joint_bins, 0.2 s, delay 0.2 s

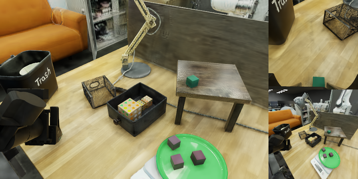R joints -13 105 9 48 -37 -34, 256 27 26, 65 47 -60, 59 -81 1, 55. Camera 143 -405 468, 61 51 -60, 63 -78 -2

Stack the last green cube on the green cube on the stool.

128 128 128 129 128 128 189
